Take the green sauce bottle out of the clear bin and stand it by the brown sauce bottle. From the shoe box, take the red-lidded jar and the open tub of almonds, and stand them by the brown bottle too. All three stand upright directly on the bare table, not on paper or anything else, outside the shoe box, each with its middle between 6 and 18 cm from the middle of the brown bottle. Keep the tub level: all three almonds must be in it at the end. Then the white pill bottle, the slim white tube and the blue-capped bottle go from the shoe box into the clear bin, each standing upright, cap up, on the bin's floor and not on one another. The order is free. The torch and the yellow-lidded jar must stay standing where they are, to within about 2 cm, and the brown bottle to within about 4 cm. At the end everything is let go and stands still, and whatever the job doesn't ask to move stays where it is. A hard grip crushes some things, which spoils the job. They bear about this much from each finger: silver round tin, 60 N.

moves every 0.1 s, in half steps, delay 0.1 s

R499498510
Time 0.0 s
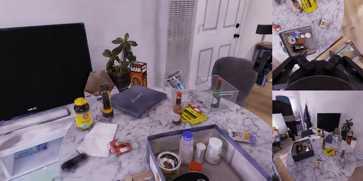C527 R600560363499600498600501504085

R496494539500502500500
R491490582500506500500
R488488628500508500500
R491494668500510500500
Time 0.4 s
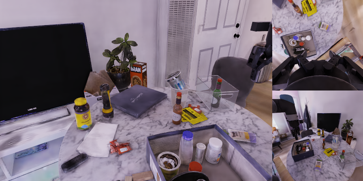C527 R598559373499600499600501502085

R497506702500510500500
R507524725500512498500
R519546741500514498500
R532568748500514498500
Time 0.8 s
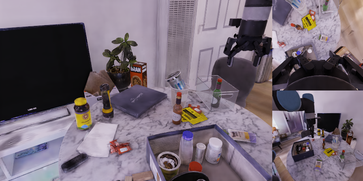C527 R598560410499600499600501495085

R544590745500514500500
R554606729500514500500
R564618706500512500500
R566618678500510498500
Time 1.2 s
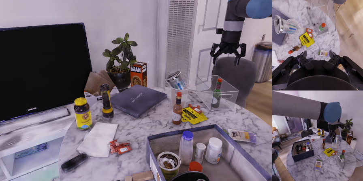C527 R607578458499600500599501485085

R560610642500508498500
R550590603498508500500
R533560561
R517530526
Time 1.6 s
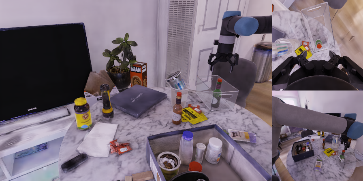C527 R616595480499600500598501481085

R507510505
R504506500
R504506500
R504504500
R504506500
R502504498
hold
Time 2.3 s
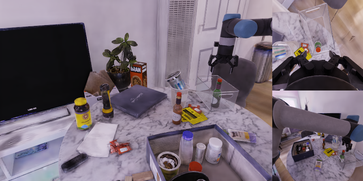C527 R617596481499600500598500481085

hold
hold
hold
R502512498500500498463
R502524496500500498463
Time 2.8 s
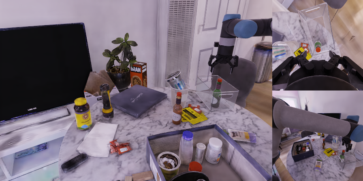C527 R617596480500600500598500481085

R502528496500500500464
R498528498500500500478
R498530500500500500492
R498536500
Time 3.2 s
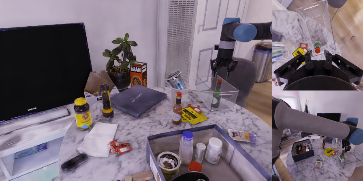C527 R617601480500600500598500480048

R496536498
R496536498
R498534498
R498536498
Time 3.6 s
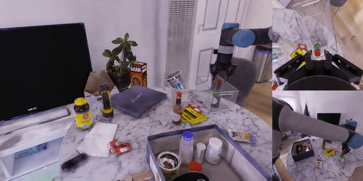C527 R617607480500600500598500480048

R496526498
R496516500
R496508500
R498506498
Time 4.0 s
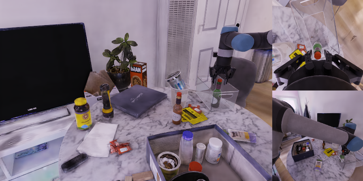C527 R617610480500600500598500480048

R498502500
R496498500500500500460
R496496500500500500460
R496494500500500500460
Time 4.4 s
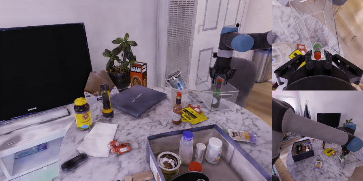C527 R617611480500600499598500480033

R498492500502500500467
R498490500502500500475
R496488500502500502475
R496444500500500502475
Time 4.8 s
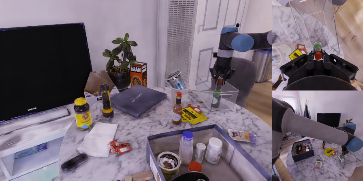C527 R617611480500600499598500480025

R496400502
R498366502
R498366504
R498364502
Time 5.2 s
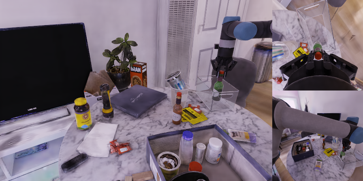C527 R617596480500600498598500480025

R498366502
R486372481
R474380463
R455396437
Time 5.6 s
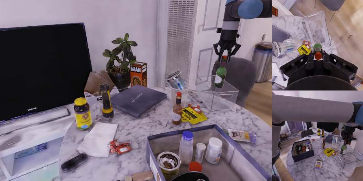C527 R615572477500600498598500480025

R445408426
R460442446
R481470476
R496490498
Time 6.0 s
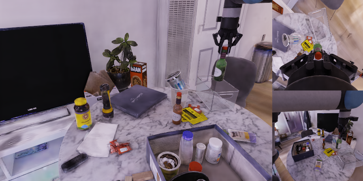C527 R609561468500600499598500480025

R496492498
R496492498
R496492498
R496494498
R498494500
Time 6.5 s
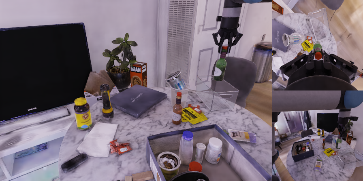C527 R609561467500600499598500480025

R498496500
hold
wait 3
R491510493
R467538476
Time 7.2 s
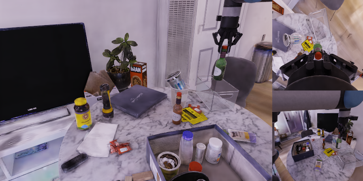C527 R608561467500600500598500480025

R433576445
R406610414
R394630383
R398640361
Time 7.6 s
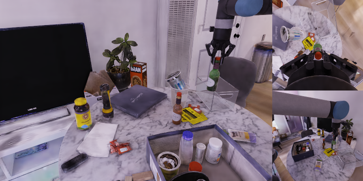C527 R596575456500600500598500480025

R410636347
R429620351
R449594373
R472560415
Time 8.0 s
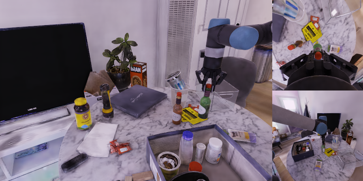C527 R580599430500600500598500480025

R490528461
R499506490
R500500500
hold
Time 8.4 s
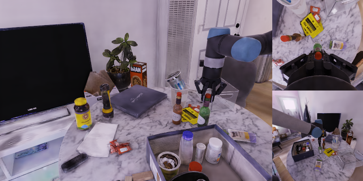C527 R578604422499600500598500480025

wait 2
R500514500
R500526500
R500536500
R500532500
R500524498
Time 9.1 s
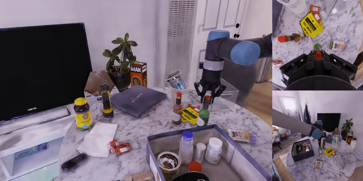C527 R578608422499600500598501480025

R502518498
R502514498500500498517
R502512498500500498517
R502508498498500498517
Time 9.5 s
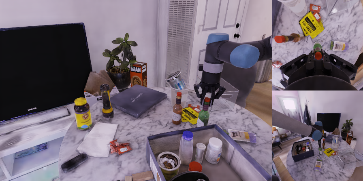C527 R578609422500600501598500480028

R502508498498500500512
R500508498
R502508500
R502504500
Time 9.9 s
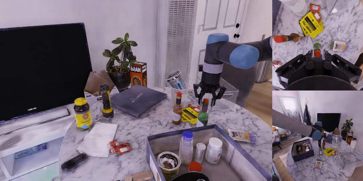C527 R578610422500600500598500480042

hold
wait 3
R500470500
R500440500
R500416502500500500518
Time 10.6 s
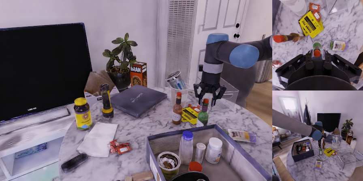C527 R578608422500600500598500480042

R500414502502500500518
R500444502502500500517
R500472500502500500506
R498494500
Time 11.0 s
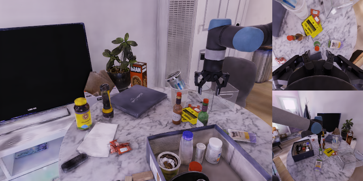C527 R578596422500600500598500480060

R498494500
R498494500
R498494500
R498496500
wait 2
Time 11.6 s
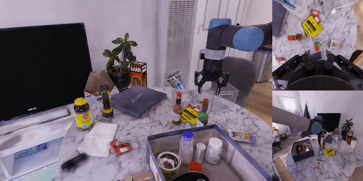C527 R578595422500600500598500480060

hold
R475506479
R418524419
R359546343
R335560285
R359558282
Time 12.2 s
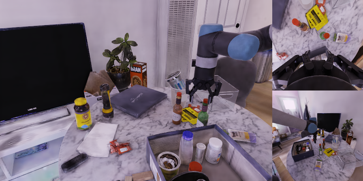C527 R561601404500600500598500480060

R411542337
R463520422
R494506479
hold
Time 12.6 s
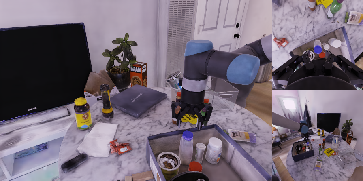C527 R546607379500600500598500480060

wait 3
R500514500
R500526500
R500534500
R502536500
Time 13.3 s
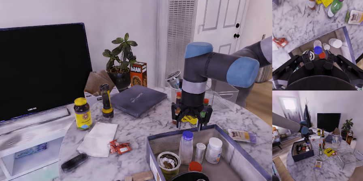C527 R546609379500600500598500480060

R502538500
R502540498
R502538500
R502526500
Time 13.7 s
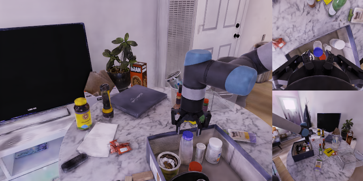C527 R546615379500600501598500480060

R502516500
R502508498
R502508498
R502506498498500500460
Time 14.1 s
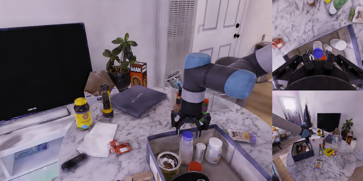C527 R546617379500600501598500480060

R502504500498500500460
R502500500500500500460
R502496500500500500460
R500494500500500500464
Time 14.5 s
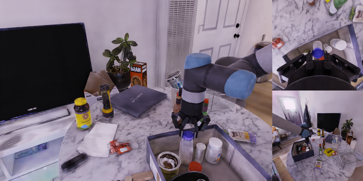C527 R546617378500600500598500480036

R500492500500500500464
R500446502500500500464
R498400502
R498366502
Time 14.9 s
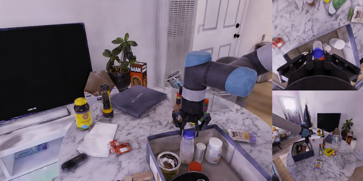C527 R546610378500600499598500480036

R498368502
R508372515502502500490
R517376528502504500490
R538394554502508502490
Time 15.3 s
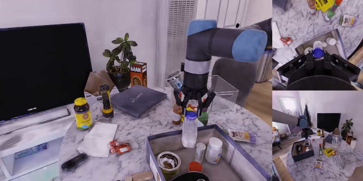C527 R547590379501600499598499480036

R554410570500512502490
R564422585500514502490
R564422585502514500490
R564422585502514500490
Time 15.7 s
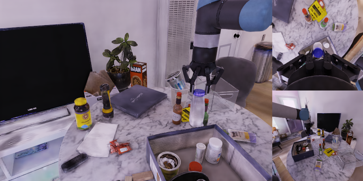C527 R557574392500600499596500473036

R564422583502514500490
R540448554500510502490
R517476522
R500494502
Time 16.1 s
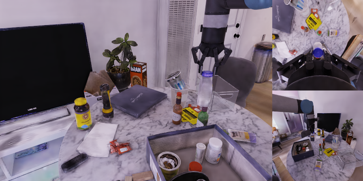C527 R566564404500600499594500466036

R502494502
R502496502
hold
hold
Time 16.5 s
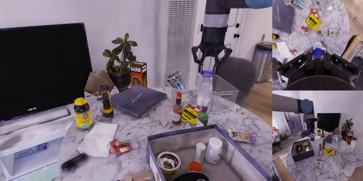C527 R566563404500600500594500466036

hold
R509500525500504500490
R532508591500512500490
R573524679500526500490
R625544750500538500490
R596534676500528500490
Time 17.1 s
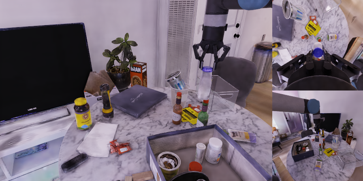C527 R574565425500600500590500456036

R628546685500530498490
R670562702500532500490
R653556676500528500490
R653558640500526500490
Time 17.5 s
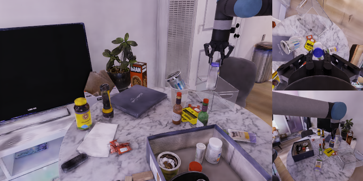C527 R605576466500600500577500436036

R646554616500524500490
R654556615498524500490
R572530550498510500490
R517512512
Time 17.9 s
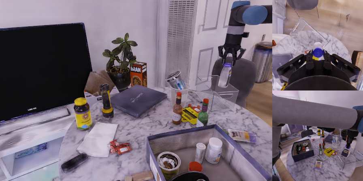C527 R626582482500600500569500428036

R498506500
R498506500
R498506500
R498506500
R498504500
R498504500
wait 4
R500512500504500496490
R502524500507500493490
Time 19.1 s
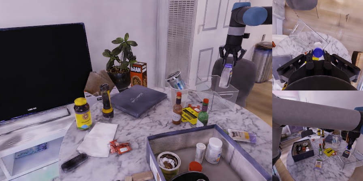C527 R627584483500600500569500428036

R504532500511500489490
R504520500509500493490
R502516498506500495490
R500516498
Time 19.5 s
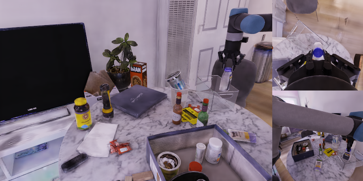C527 R627590483505600505569500428036

R500524500
R500528500
R500530500
R500528498
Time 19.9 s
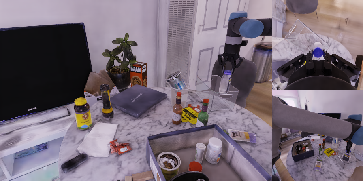C527 R627595483505600505569500428036

R500528500
R500530500
R500534500
R500534498
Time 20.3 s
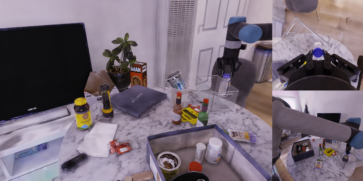C527 R627600483505600505569500428036

R500534498
R500530500
R500530500
R500532500
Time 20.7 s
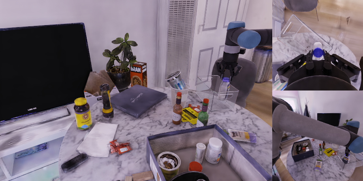C527 R627605483505600505569500428036

R500534498
R500534500
R500532500
R500530500
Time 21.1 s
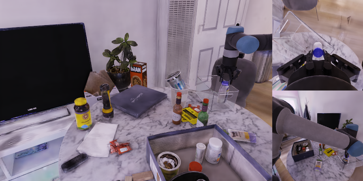C527 R627611483505600505569500428036

R500524498
R500516498
R500508500500500500518
R500504500500500500518
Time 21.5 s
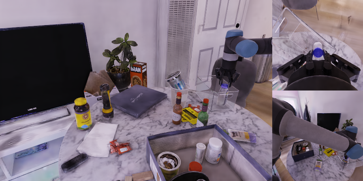C527 R627615483505600505569500428036

R500502500500500500518
R500500500500500500512
hold
hold
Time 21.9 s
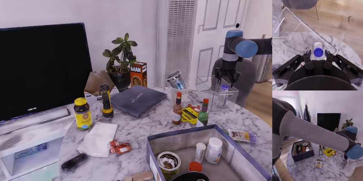C527 R627615483505600505569500428054

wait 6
R500458498493500507500
R500416498487500513500
R500424500491500511500
R502464502
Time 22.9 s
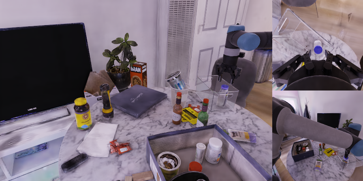C527 R627606482500600499569500428054

R504492502
R502492502
R502492502
R502494502
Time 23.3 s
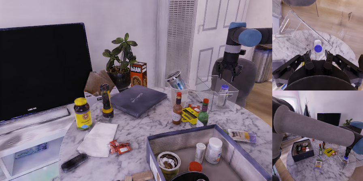C527 R627605482500600500569500428054

R502496502
hold
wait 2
R489496491
R455488461500506500500
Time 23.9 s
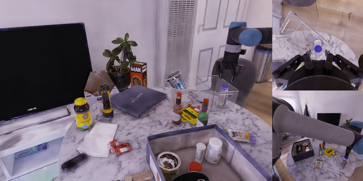C527 R627605482500600500569500428054

R408478418500510500500
R368472368500516500500
R348470326500518500500
R343472288500522500500
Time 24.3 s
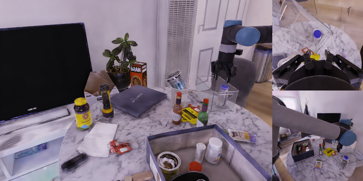C527 R611601466500600500564500423054

R352480263500524500500
R373490249500524500500
R401502251500524500500
R429510266500522500500
